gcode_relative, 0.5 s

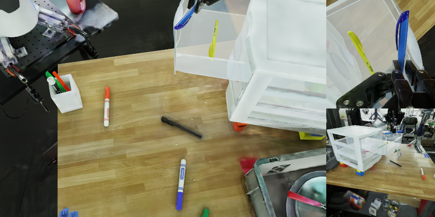R 569 243 328, -11 0 -99, -99 -13 11, 10. Camera 860 -186 777, -32 35 -88, 73 68 1

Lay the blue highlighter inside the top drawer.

G91 G1 X-0.1 Y21.4 Z-2.1 A-0.7 B0.3 C0.3 S0.0
